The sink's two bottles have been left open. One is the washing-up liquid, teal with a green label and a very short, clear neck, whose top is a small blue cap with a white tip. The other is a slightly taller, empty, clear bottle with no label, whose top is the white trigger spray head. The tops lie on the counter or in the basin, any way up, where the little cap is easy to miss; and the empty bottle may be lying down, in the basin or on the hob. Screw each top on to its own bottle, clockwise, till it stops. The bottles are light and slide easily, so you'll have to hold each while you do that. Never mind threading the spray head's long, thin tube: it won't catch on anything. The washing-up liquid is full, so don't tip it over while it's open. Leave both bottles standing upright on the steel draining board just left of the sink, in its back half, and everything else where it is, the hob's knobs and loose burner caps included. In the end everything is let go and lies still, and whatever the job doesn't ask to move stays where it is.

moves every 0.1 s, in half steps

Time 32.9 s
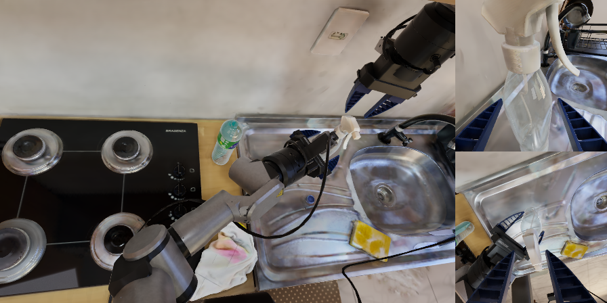C561 R602614337501600494598498481045e617534281 L604650336583520552553500415080e498630253

hold
hold
hold
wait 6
L489498493
L475494484
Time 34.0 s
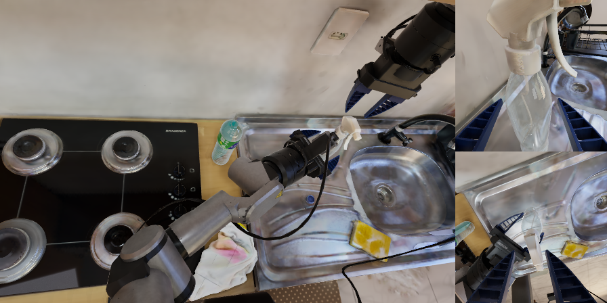C561 R601614337501600494598498481045e617534281 L603649335583519552553501415080e496631252

L447492469
L428488457
L429518441490510517465
L442544429483522535465
L474552429480522546479e465472527
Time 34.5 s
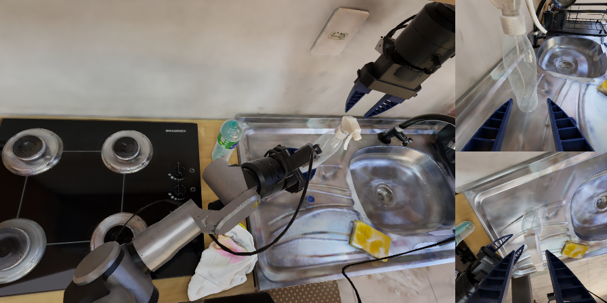C561 R602614337501600494598498481045e617534281 L588654320583539541544501410048e483631248

L502556428477520554500e510474543
L529558428479520554500
L544562432479520554500
L543552448484518543500
L533538467491514529500
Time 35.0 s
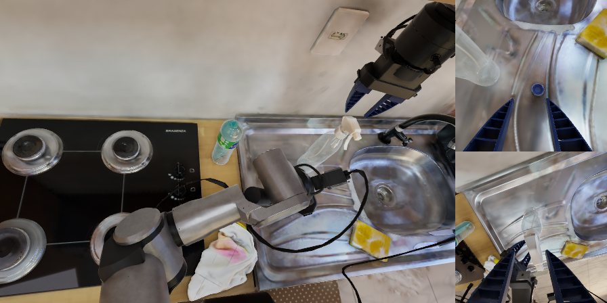C561 R602614337501600494598498481045e617534281 L594670304561577519529500404047e494624260

L516522483495506516500
L507506493e505486512
Le495490510
hold
hold
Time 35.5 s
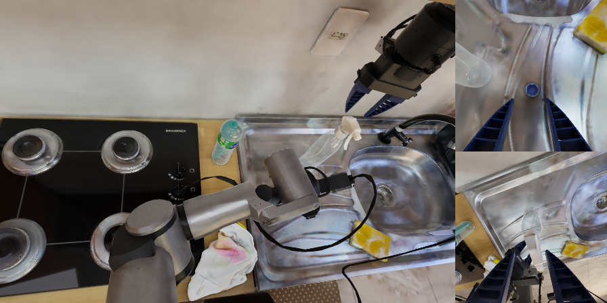C561 R602614337501600494598498481045e617534281 L596671303558580516527500404047e498622262

hold
L506512501500500500490
L514524499500500500490
L520534498500502500495
L524538500e518494506
L520532504e515488511
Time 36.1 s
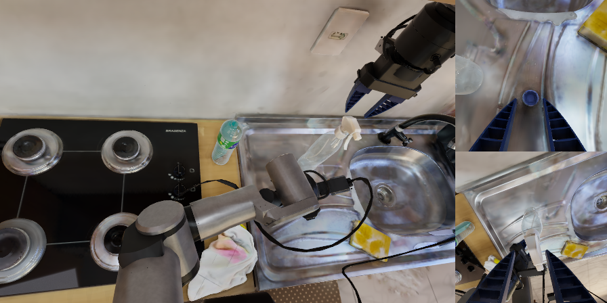C561 R602614337501600494598498481045e617534281 L600678303558580516527500404037e501622262

L518524504
L514514501
L510510501
L504504502500500500462e501488510
L502500500500500500462e497488510
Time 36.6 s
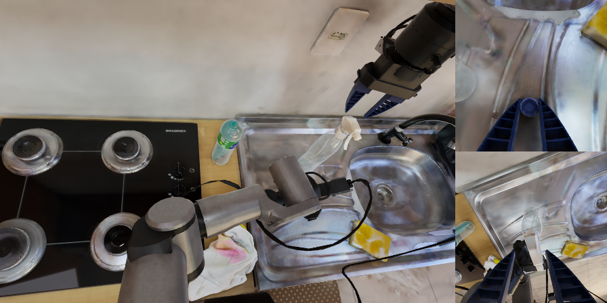C561 R602614337501600494598498481045e617534281 L602681304558580516527500404025e503621263

L498500502502500500476
L500500500500500500476
L500500500500500500476
R489490487505488507500 L500476500
R480478472513478515500 L500452500
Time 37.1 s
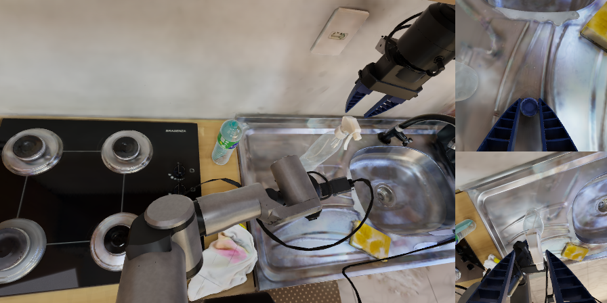C561 R600613336497600498599502486045e621532278 L602679303558580516527500404025e501620264

R461456442522460528495 L482420500490494481490
R445440421529446539495 L462404497479486462490
R427444417530436541500 L438404500473476445490
R420456425533430539500e610520434 L432404494466474435490e380536431
R409480442537426531500e577532465 L422410497462474434490e395538414
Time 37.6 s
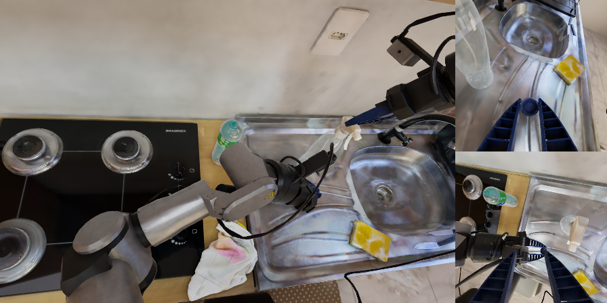C561 R584601319462591514585529544041e647526259 L591653302585551511533464413025e479624255

R399500457540422526500 L422408497464472434490
R400510451542424522500 L422412497462472434490
R404510447542428524500 L420416495460476432490
R412500434544430526500 L418420497458476432490
R418492426546432528500 L418424495456478434490
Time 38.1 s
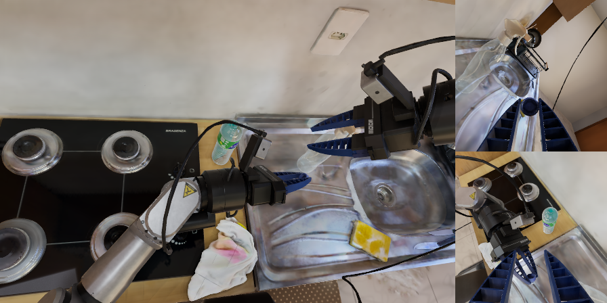C561 R559601307432573513528509596041e656533257 L571629300597497523512421440025e469635228

R430490427540442526500 L419426491456482432490
R439492436534452523500 L416430492456484430490
R460494456523466516500 L416434492456486430490
R476500472511480509500 L415436490456488432490
R489500487506492505500 L423444489459488438490
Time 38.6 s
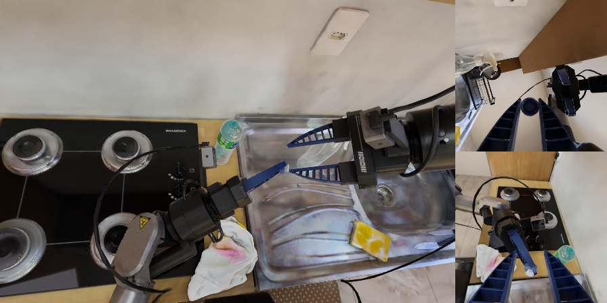C561 R548598296419559504495487599041e659538258 L550611297577454545461411475025e478641204

R497502492 L433450490465490445490
L454466494475494462490
L470480497486494477490
L484490499493496489490
L494498499
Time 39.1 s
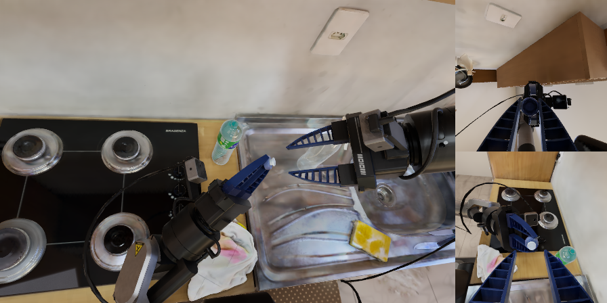C561 R547598295419559503495487599041e659539258 L541604296561444556441421486025e484641193

hold
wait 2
R488510503
R475520506
R467528505498500500493
R465530505498500500493
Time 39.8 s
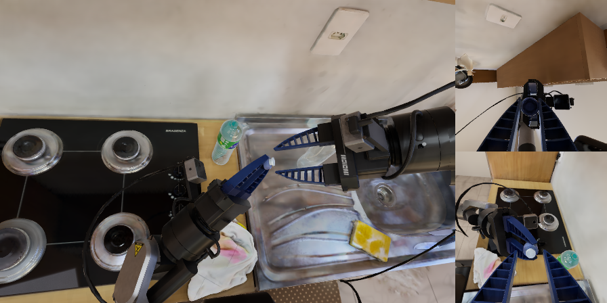C561 R542602296419558504495487599036e656538262 L541604296561444557441421486025e484641193

R474524504 Le484498505
R484516503 Le482496504
R492508503500500498466 L504500498
R498504502500500498466
R502502502500500500477
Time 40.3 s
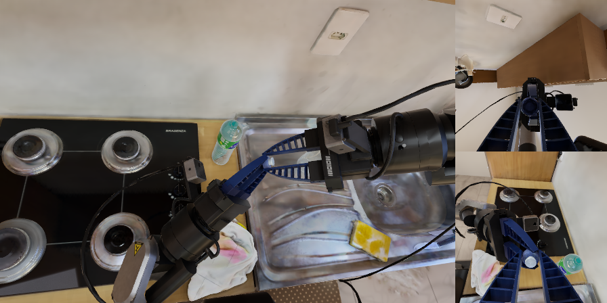C561 R539605296419559503495488599024e652537266 L541604296561445557441421486025e482640193

R502502502500500500477
R502502502500500500477
L500498500500500500514
L500498500500500500514
L500498500500500500510
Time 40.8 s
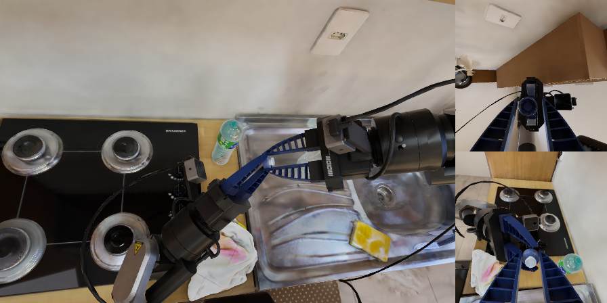C561 R539605296419559503495488599024e652538266 L541604296561444557440421486036e482640193

hold
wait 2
R508494501 L486512501
R516490499 L472522501
R539498530523476486490 L464542517516494528540
R561510556543452474490 L463556529530488551540
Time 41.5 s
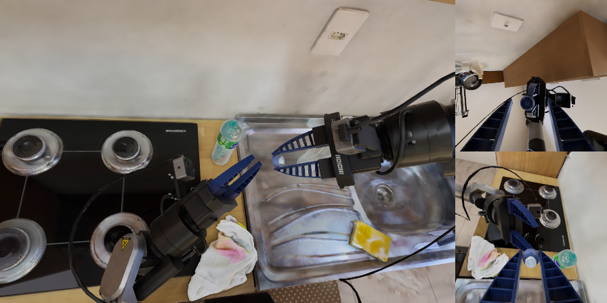C561 R546606299424565499479477595024e653538266 L536610298567449554452415478061e478639196

R560514570547444470490 L462558539538484566540
R553518559547438468490 L466560541544482574521
R532512541543432468490 L464564543545482576508
R518508528537430465490 L460568543544482574500
R510506521535428465490 L460570543545484574500
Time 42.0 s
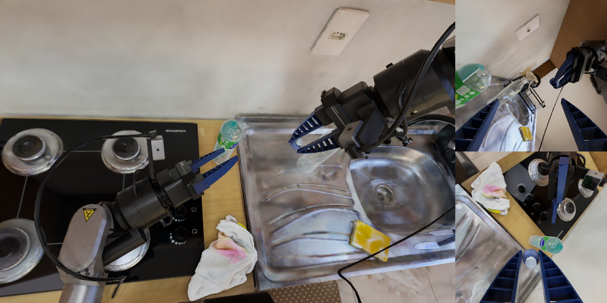C561 R558611310453587489421463548024e641538274 L526628309583480552519422440091e466636207

R510504523537426467490 L462572543547484575500
R521510534533426467490 L468574543547488575500
R532516543529426464490 L474576546547492575500
R543524556523430466490 L478566542544496566500
R551528561519434466490 L485560537537498558500
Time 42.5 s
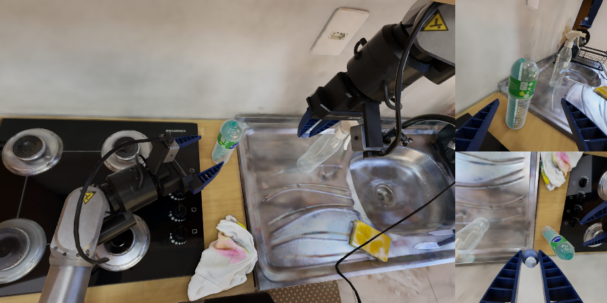C561 R567615322490599495404489475024e626537281 L519647320581512557559483421091e463634213

R540524548514456475490 L490542525524498540500
R526516528507474487490 L495524514514500523500e509506507
R513508513503488494490 L497512506507500511500e510506503
R504504504e490492497
Re492490495
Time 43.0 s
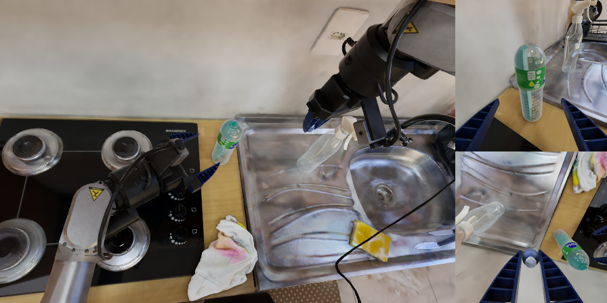C561 R572619327499600499409499458024e622538283 L518652323578519559560500420091e463634215

R502498502
hold
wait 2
L511502511
L524506520
L545508530
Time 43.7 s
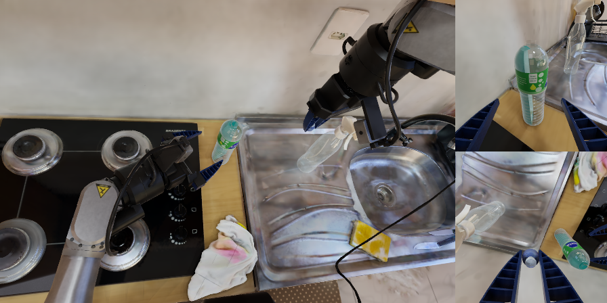C561 R572618327500600499409499458024e621537282 L521653326578519560561500421091e465635218

L559512539
Re491488493 L559510539500502500485
Re491486493 L551510535500502500485
L534506523500500500491
L523504514
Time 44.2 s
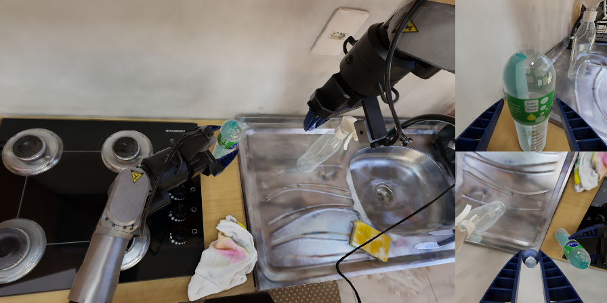C561 R572618327500600500409500458024e621535282 L533655334578519560561500420076e471637226

L509502507500500500460
L506500503500502500460
L502500500500500500460
L502500498500500500460
L502500498500500500460
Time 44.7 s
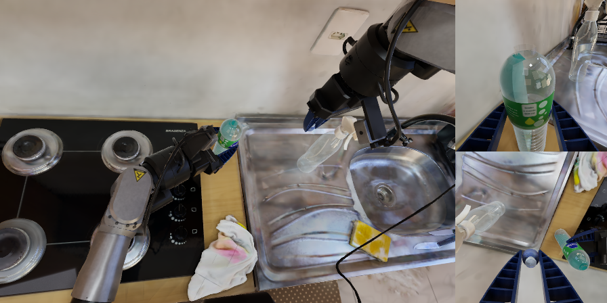C561 R572618327500600499409499458024e620535281 L533655335578519560561500421057e472637227

L502500498500500500460
L502484498
L500468498
L526458498
L555460497
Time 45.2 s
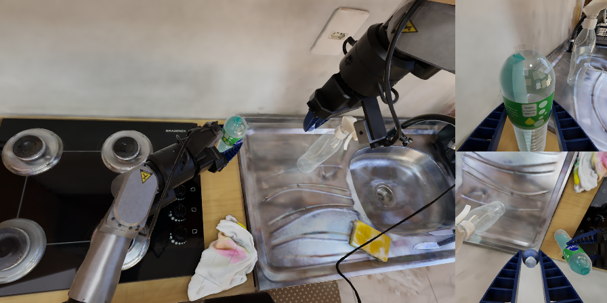C561 R572618327500600499409499458024e620535281 L537650334578520560561499421057e471636227

Re492490495 L587472492
Re490490495 L603486491
R504498502 L614498486e559520509
L612500488e564520508
R498516502 L599504489
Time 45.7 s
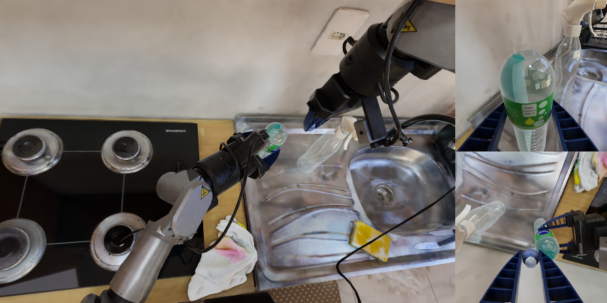C561 R572618327499600500409499458024e619534281 L563649332578520560561500421057e481640229

R496532504 L589508490
R498550504 L551522495
R495556506 L518528498e489494513
R498544504 L500526502e474490516
R500528502 L502516500
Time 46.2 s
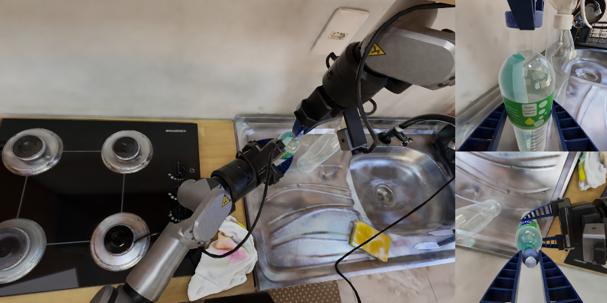C561 R570629328499600500409499458024e618538284 L572654331578518560561500421057e485640231

R502512502 L502508500
R502504500 L498506500
L498506500
L498506500
L498506500
L498506500
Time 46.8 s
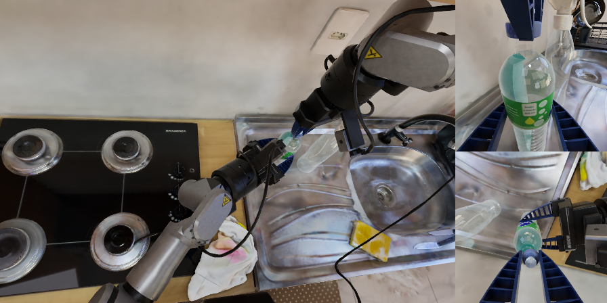C561 R571630329500600499409499458024e618539284 L572654331578518560561500421057e485640231

L498506500
L498506500
L498506500
L498506500
L498506500
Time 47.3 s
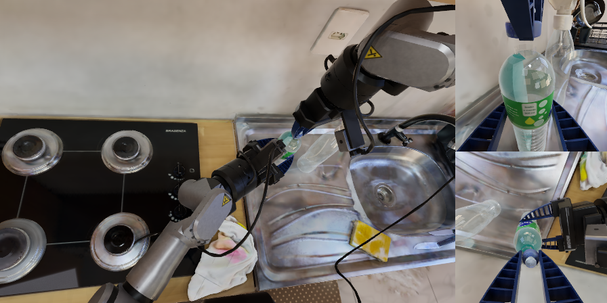C561 R571630329500600499409499458024e617539284 L572654331578518560561500420057e485640231

L498506500
L498506500
R504510504 L498506500
R507520507 L498506500
R510522505 L498506500
R506518503 L498506500
R502510500500546498490 L498506500
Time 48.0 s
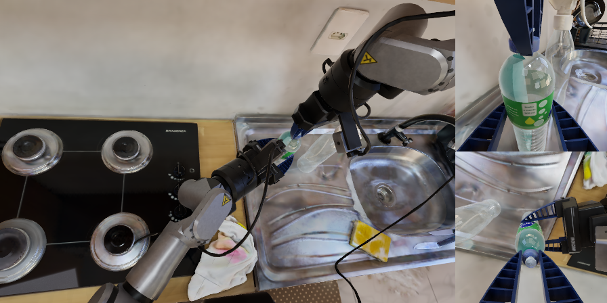C561 R571633329499600500406499465024e618540285 L572654331578518560561500421057e485640231

R500508498498592498490 L498506500
R502508498498572498490e494504503 L498504498
R502506498500546500490e503510506 L498504498
R502508498500522500490 L498506498
R502508498 L498506500
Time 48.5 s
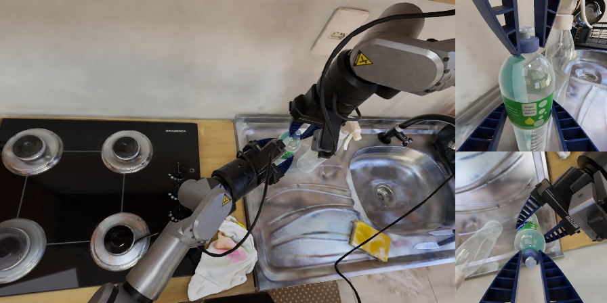C561 R571633330499600500401499512024e616539284 L572654331578518560561500421057e485640231

R502506498 L498504500
R502506498 L498504500
R502506498 L498504500
R502506498 L498504500
R502506498 L498504500
R502506498 L498504500
R502506498 L498504500
R502506498 L498504500
R502506498 L498504500
R502506498 L498504500
R502506498 L498504500
R502506498498544500490 L498504500
R502506500498588500490 L498504500
R502506500498598498490 L498504500
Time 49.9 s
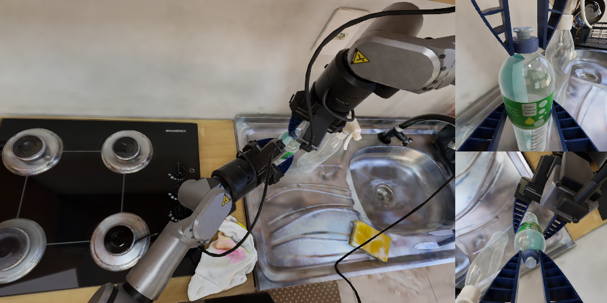C561 R571633330499600500415499553024e614538284 L572654331578518560561500421057e485640231

R502506500498596498490 L498504500
R502506500498596498490e493508505 L498504500
R502506500500598498490e497510506 L498504500
R502506500498598500490 L498504500
R504504500498598500490 L498504500
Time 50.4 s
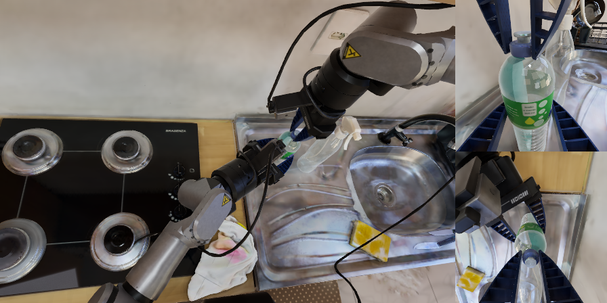C561 R571634330499600499494501600024e610539285 L572654331578518560561500421057e485640231

R504502500500598498490 L498504500
R504500500500596498490 L498504500
R504500500498592500490e504508504 L498504500
R504500500498590500490e509510507 L498504500
R502502498498564500490 L498504500
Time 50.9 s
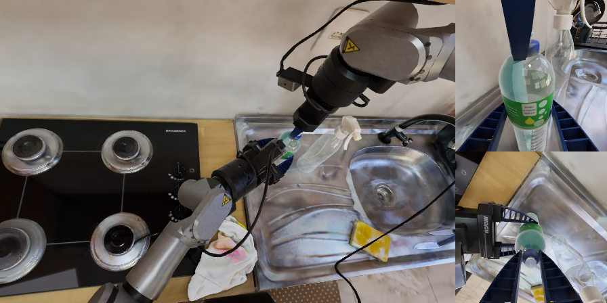C561 R571634330499600500572501569024e609538284 L572654331578518560561500420057e485640231

R502502498498538500490 L498504500
R502500498500518500490 L498504500
L498504500
Re506508505 L498504500
Re506508505 L498504500
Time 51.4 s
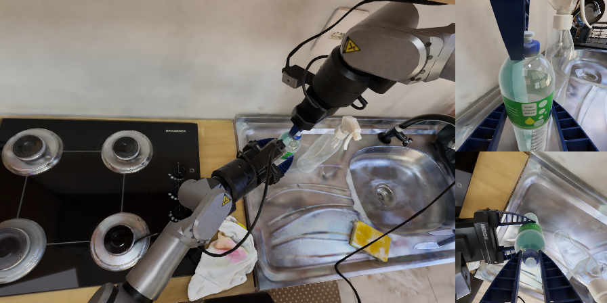C561 R571634330499600501580501560024e609538284 L572654331578518560561500420057e485640231

L498504500
L498504500
L498504500
L498504500
L498504500
L498504500
L498504500
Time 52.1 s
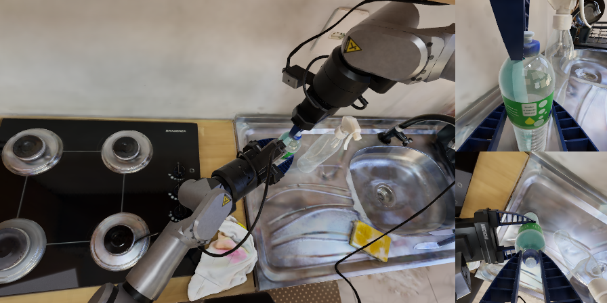C561 R571634330499600500580501560024e609539285 L572654331578518560561500420057e485640231

L498504500
L498504500
R502500500498546500490 L498504500
R502500502498592500490 L498504500
R502502502500574498490 L498506500
R500500502500546498490 L498506500
R500500502502522500490e510506503 L498504500
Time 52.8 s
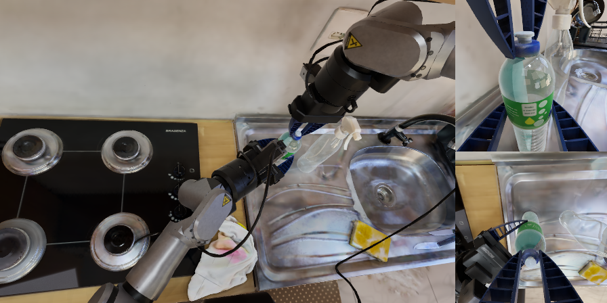C561 R572634330499600500600501510025e608538284 L573654331578518559560501420057e485640231

Re514508505 L498504500
L498506500
L498504500
L498504500
L498504500
L498504500
L498504500
L498504500
L498504500
L498504500
L498504500
L498504500
R500500500500500500514 L498504500
R500500500500500500512 L498504500
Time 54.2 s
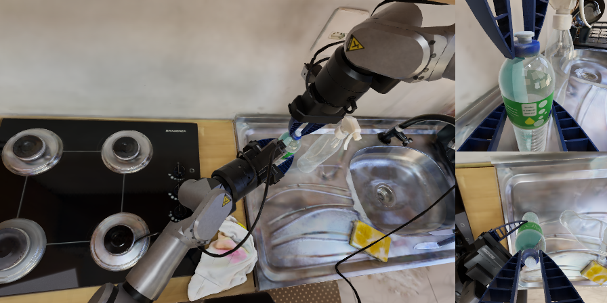C561 R571634330499600500600501509030e610538284 L572654331578518560561500420057e485640231

R500500500500500500509 L498504500
L498504500
L498504500
L498504500
R500486500 L498504500
R500474500 L498504500
R498446504 L498504500500500500530
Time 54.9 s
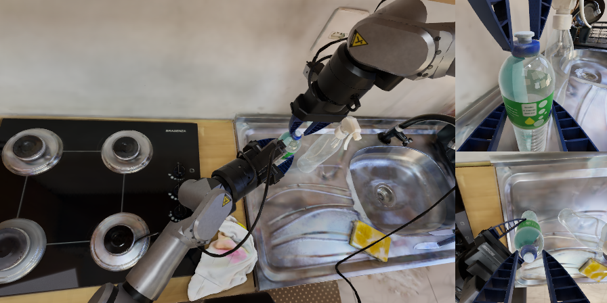C561 R572631329500600499600500508035e610537284 L572655331578518560561501420060e484640231

R496428504 L498504500500500500530e485492511
R493426507 L487500491498500500522e474492500
R495434506e503490492 L481480484
R496452504e504496496 L457482468
R494468503 L438480454
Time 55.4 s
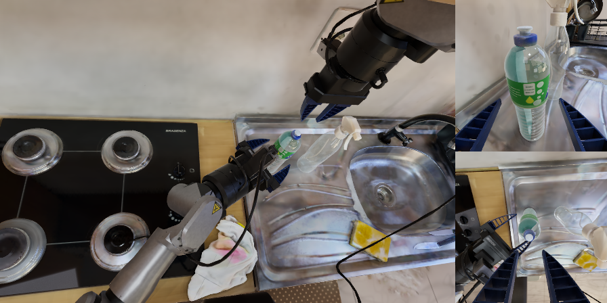C561 R572616330499600500600501508035e611534282 L565654325578520559560501420084e477639227

R496486502 L440482456
R498492502 L451484461
R498496502 L468486475
R498496502 L481490484
R498498500 L493490493
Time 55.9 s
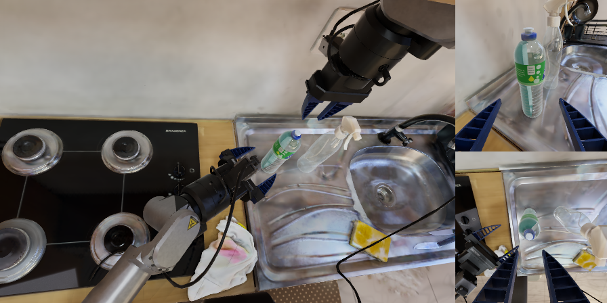C561 R572615330499600500600501508035e611533281 L555653318578520559560500420084e468637219

L498492498
L502492500
L502492502
L502492502
L502492502
L502494502
L502496500
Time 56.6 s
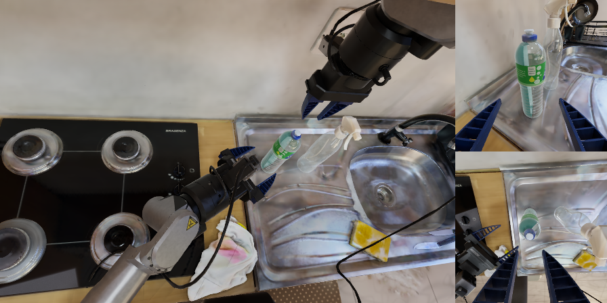C561 R572615330499600500600501508035e611533281 L555652318578519559561500420084e468636219

hold
hold
hold
hold
hold
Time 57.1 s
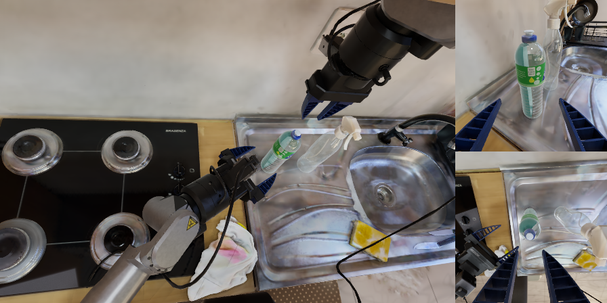C561 R572615330499600500600501508035e611533281 L555652318578519559561500420084e468636219

hold
hold
hold
hold
hold
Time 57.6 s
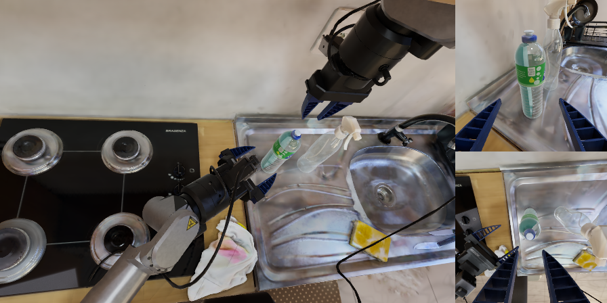C561 R572615330499600500600501508035e611533281 L555652318578519559561500420084e468636219

hold
hold
hold
hold
hold
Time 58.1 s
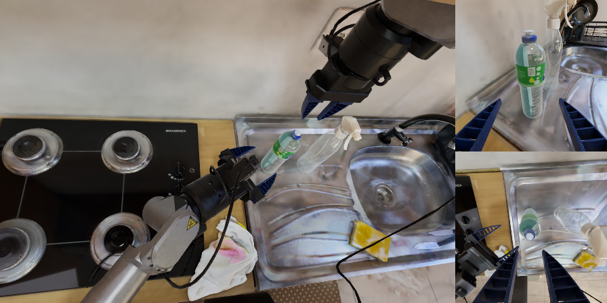C561 R572615330499600500600501508035e611533281 L555652318578519559561500420084e468636219

done
